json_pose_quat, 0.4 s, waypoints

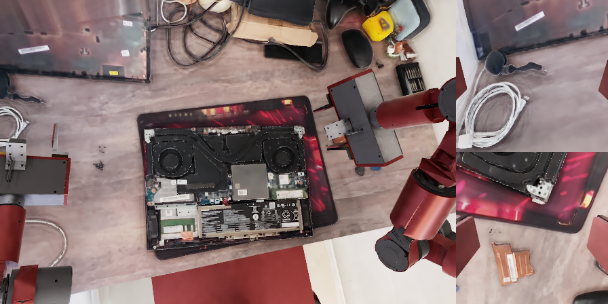R 382 -174 103, 18 7 -98, 95 24 19, 77. L 461 413 78, 92 -2 -39, -15 -94 -30, 92. Camera 252 168 686, 18 -20 -96, -17 -97 17
{"right": {"position": [0.382, -0.174, 0.103], "rotation": [0.048, 0.612, 0.785, 0.083], "gripper": 0.077}, "left": {"position": [0.461, 0.413, 0.078], "rotation": [0.084, -0.820, 0.145, -0.547], "gripper": 0.092}}

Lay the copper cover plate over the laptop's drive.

{"right": {"position": [0.391, -0.274, 0.020], "rotation": [0.003, 0.593, 0.805, 0.002]}, "left": {"gripper": 0.091}}
